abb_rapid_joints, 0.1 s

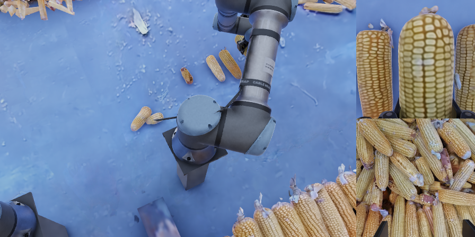R joints -73 -53 -112 -78 82 15, 368 -368 843, 46 -1 -89, 0 -100 1, 87. L joints 50 -165 -75 -30 90 -40, -452 863 98, 0 0 -100, 1 100 0, 54. Camera 327 82 1410, -40 20 -90, 44 90 0
T_ROB_R: MoveAbsJ [-72.6,-53.0,-112.4,-78.3,81.8,14.9], vmax, fine, tool0;
T_ROB_R: g_MoveTo 86.9;
T_ROB_L: MoveAbsJ [49.6,-165.4,-75.0,-29.6,89.9,-39.8], vmax, fine, tool0;
T_ROB_L: g_MoveTo 54.1;

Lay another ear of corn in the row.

T_ROB_R: g_MoveTo 87.6;
T_ROB_L: MoveAbsJ [49.5,-165.7,-74.7,-29.5,89.9,-39.8], vmax, fine, tool0;
T_ROB_L: g_MoveTo 13.6;
